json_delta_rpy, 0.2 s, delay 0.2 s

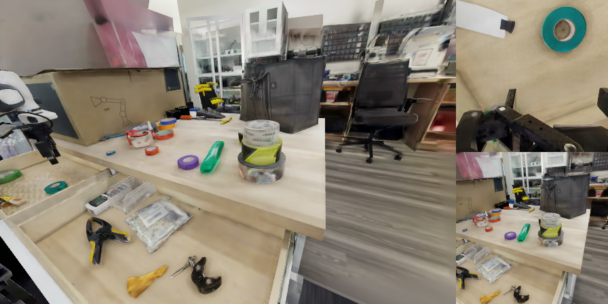R 493 345 -11, 3 -1 -100, 41 91 1, 88. Camera 269 -600 281, 79 42 -44, 43 -90 -7

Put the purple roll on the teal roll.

{"arm": {"position": {"x": 15.8, "y": -55.2, "z": 10.7}, "rotation": {"roll": 0.2, "pitch": -0.1, "yaw": -1.4}}}
